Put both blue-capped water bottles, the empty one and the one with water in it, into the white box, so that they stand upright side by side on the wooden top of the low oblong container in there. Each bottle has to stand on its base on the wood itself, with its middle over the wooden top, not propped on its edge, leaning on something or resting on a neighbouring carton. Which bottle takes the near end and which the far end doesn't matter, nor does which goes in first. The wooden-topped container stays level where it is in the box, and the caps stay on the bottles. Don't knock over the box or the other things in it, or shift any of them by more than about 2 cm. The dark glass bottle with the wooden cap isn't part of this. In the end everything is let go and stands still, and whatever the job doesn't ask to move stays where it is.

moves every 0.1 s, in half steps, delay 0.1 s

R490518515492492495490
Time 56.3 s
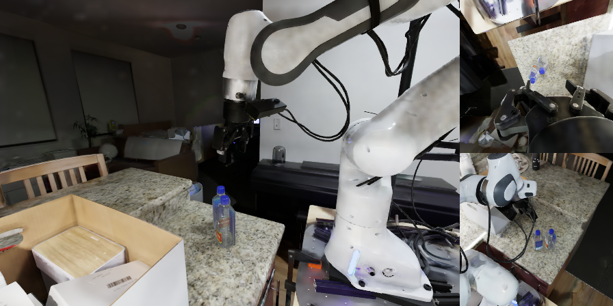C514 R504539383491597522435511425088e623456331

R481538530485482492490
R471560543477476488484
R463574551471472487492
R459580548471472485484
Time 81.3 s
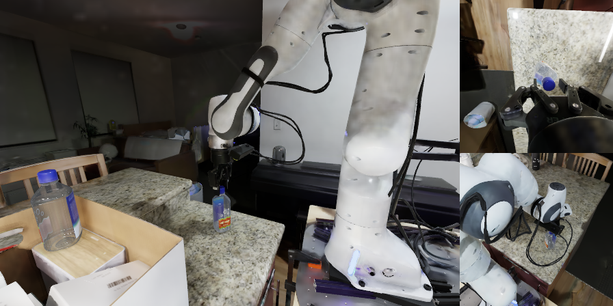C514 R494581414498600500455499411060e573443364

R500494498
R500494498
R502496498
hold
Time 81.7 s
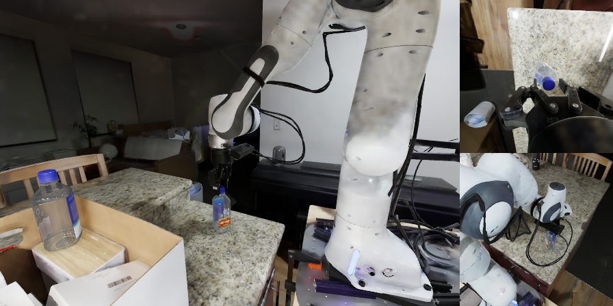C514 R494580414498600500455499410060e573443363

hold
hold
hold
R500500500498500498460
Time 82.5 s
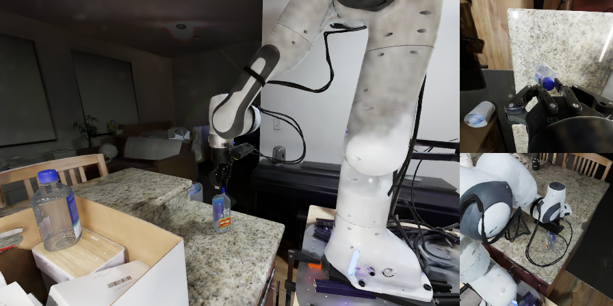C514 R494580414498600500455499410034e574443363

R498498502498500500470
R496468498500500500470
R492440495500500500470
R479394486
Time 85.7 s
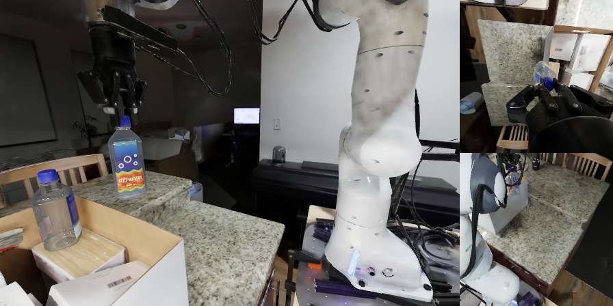C514 R444509349499600497459497409030e565445355

R414494451506508501490
R425496462506508501490
R433496471506508503490
R440498478506508503490
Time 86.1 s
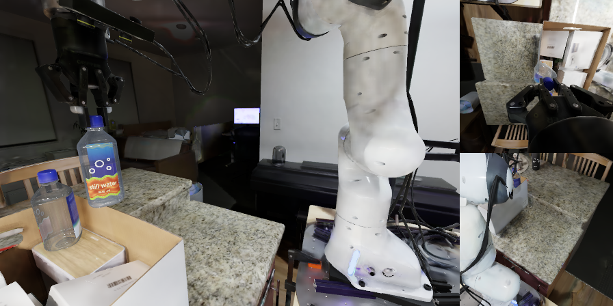C514 R437509341499600498459498409030e557448357

R445498482506508503490
R451498485506508503490
R455500487506508503490
R460500494506508503490
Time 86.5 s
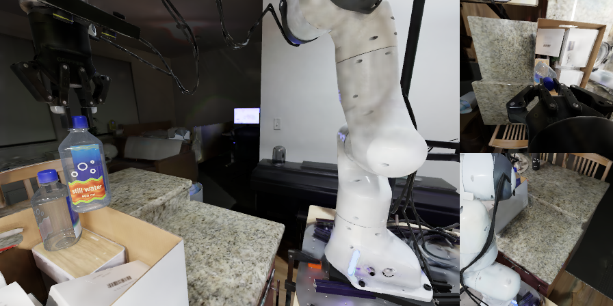C514 R432509336500600497459497409030e550450357

R464500494506508503490
R464500496506508503490
R464500494506508503490
R464502494508508503490
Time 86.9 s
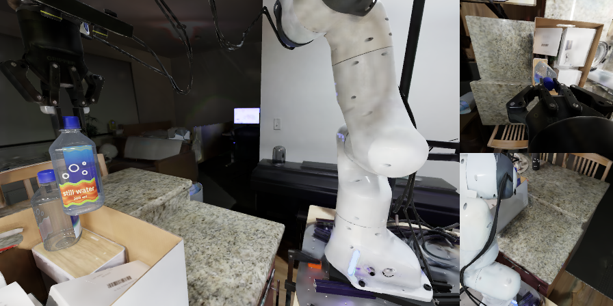C514 R430509334500600497459497409030e548452357

R468502497508508503490
R472502501508508503490
R476502504506508503490
R477500508506508505490
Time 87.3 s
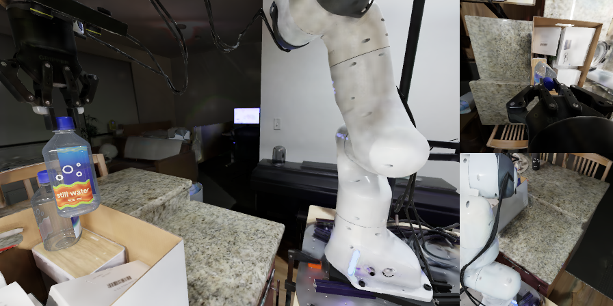C514 R429509333500600497459497409030e546453357

R477500508506508505490
R479500506506506503490
R484502500
R490502499
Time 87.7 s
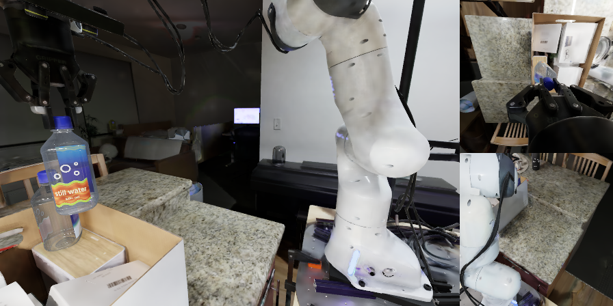C514 R426509334499600499456499410030e544453357

hold
hold
R504498502
R506498503
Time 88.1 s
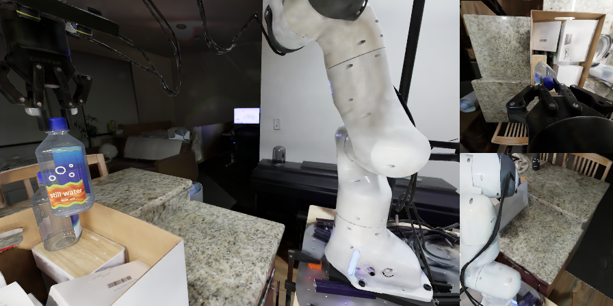C514 R425509333499600500455499410030e543454357

R504498502
R504500502
R504500502
R504500502
R504500502
R504500502
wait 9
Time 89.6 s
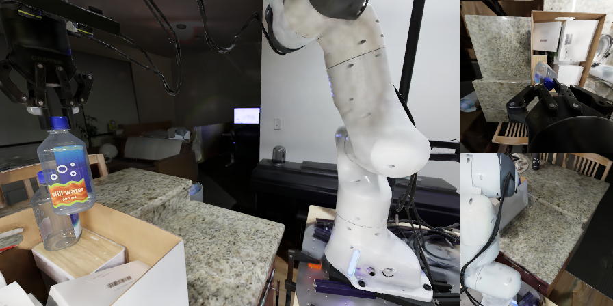C514 R426509334499600500455500411030e543454357

R500522498
R500544498
R498566498
R496580498
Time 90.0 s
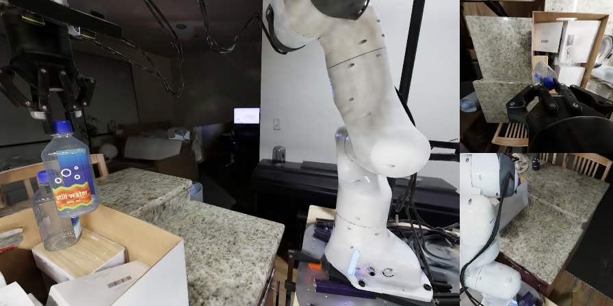C514 R426512334500600501456501410030e544454357

R496586498
R496584498
R498558500
R498548500
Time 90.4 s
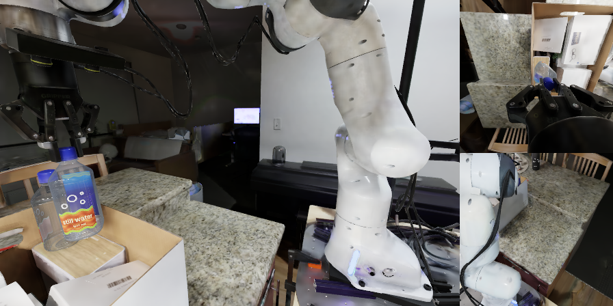C514 R426524334501600501456501410030e544454357

R496540500
R494538497497502506490
R494530497
R494524497
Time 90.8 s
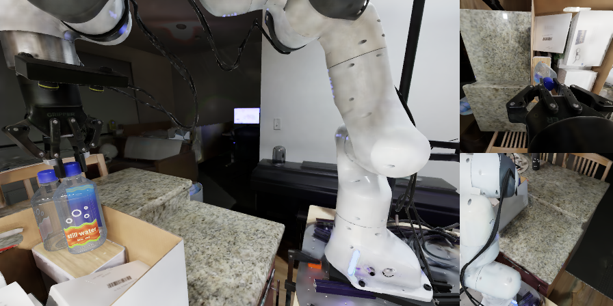C514 R426531334500600501456501410030e544454357

R496520498
R494518497
R494516497
R494514499
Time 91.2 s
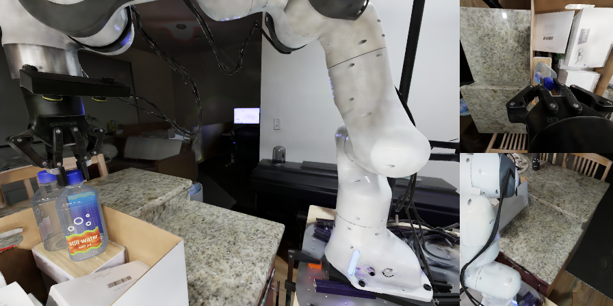C514 R427535334500600501456501410030e544454357

R492514499
R492514499
R492510497
R492506497
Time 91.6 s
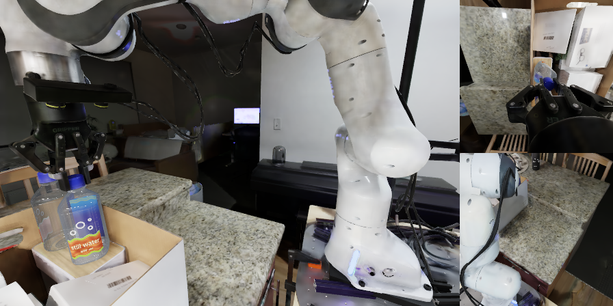C514 R427537334500600501456501410030e544454357

R490502497
R490502497
R490502497
R492502497
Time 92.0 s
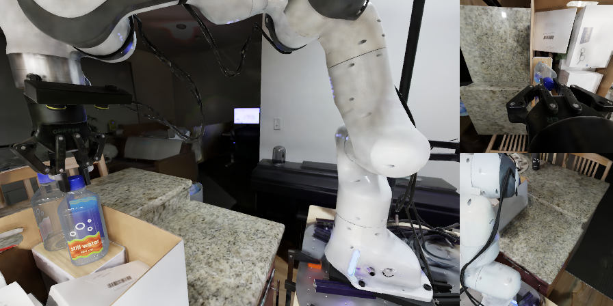C514 R427538334499600501456500410030e544454358

R496502496
R498500496
R498500496
R500500496
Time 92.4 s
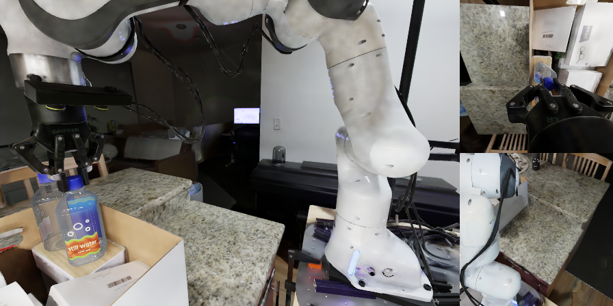C514 R426538334498600500456499410030e544454358

hold
hold
R500500500500500500530
R500500500500500500530
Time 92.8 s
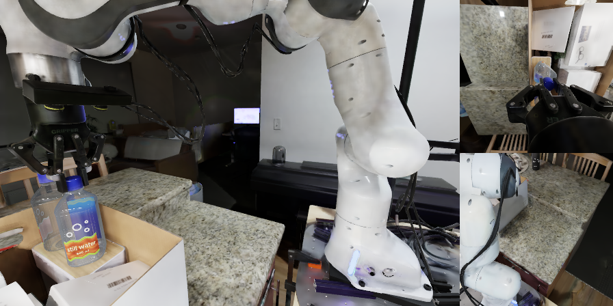C514 R426538334498600500455499411030e544454358

R500500500500498500530
R500502502500500498522
R500490502500500498513
R500476502
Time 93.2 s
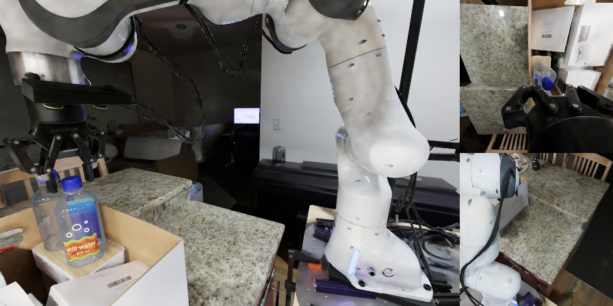C514 R426537333498600500455499411058e544453358

R502444502
R504416500
R506404501
R504404498
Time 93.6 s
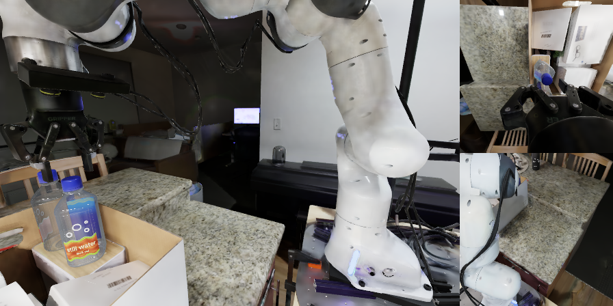C514 R425530334497600500455499411060e545453358

R504436496
R503468494496498496500
R503494494497496494500
R505504494497496494500
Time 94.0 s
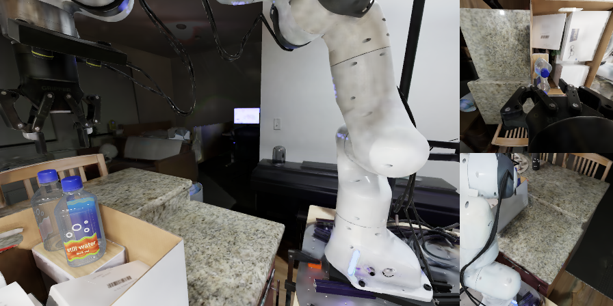C514 R425520334496600501454499411060e546452357

R505506494497496494500
R503504492497496494500
R501504492496496496500
R499502492496496496500
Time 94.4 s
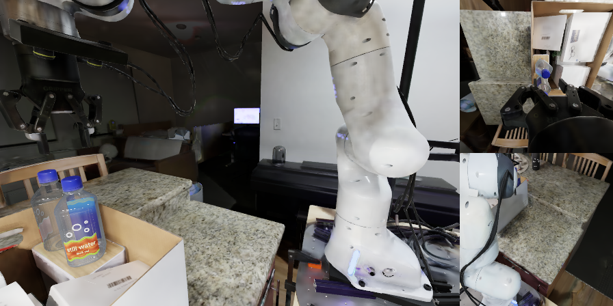C514 R426520335497600501455500411060e546452357

R497502494
R496502496
R496500496
hold
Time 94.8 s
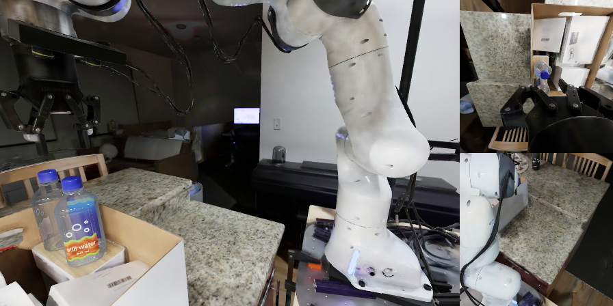C514 R426521334499600500456499410060e545453357

hold
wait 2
R502500504
R502500504
hold
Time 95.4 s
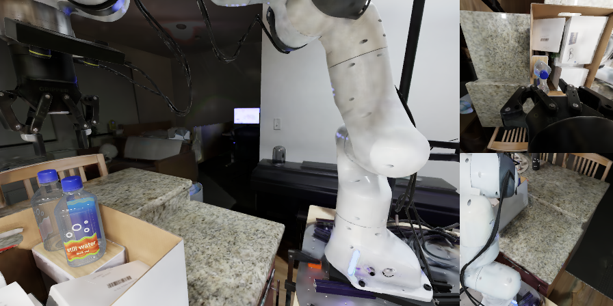C514 R426520333499600500456499410060e544453357

hold
hold
hold
hold
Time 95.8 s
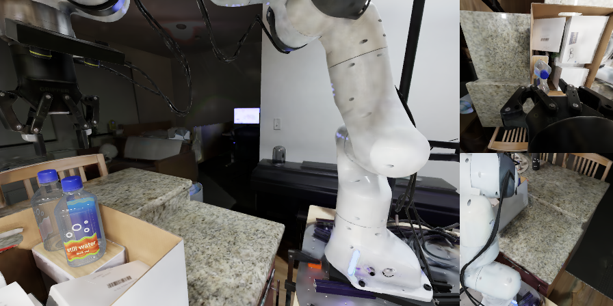C514 R426520334499600500456499410060e544453357

hold
hold
hold
hold
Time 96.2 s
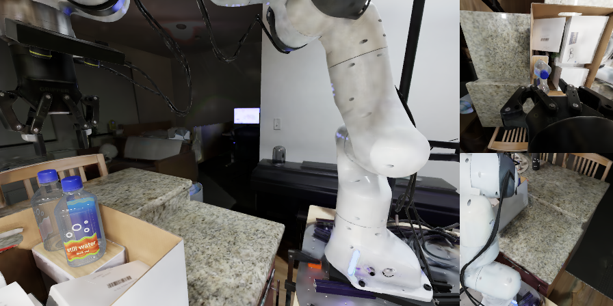C514 R426520334499600500456499410060e544453357

hold
hold
hold
hold
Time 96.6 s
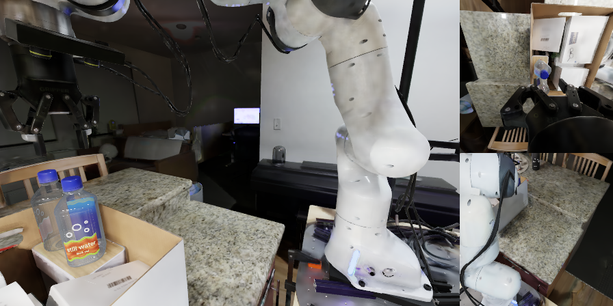C514 R426520334499600500456499410060e544453357

done
